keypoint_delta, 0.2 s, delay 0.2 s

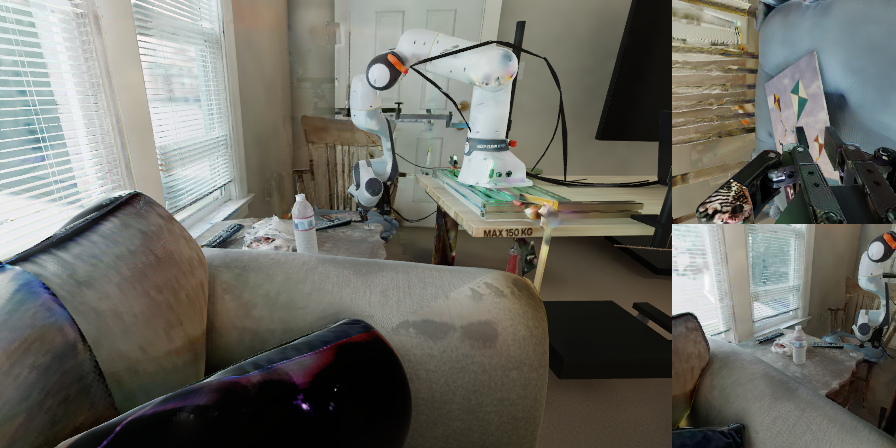R 117 515 1575, -7 55 83, 5 84 -55, 22. Camera 469, 0 34 94, 100 0 0

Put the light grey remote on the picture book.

R490448478500497502501505497
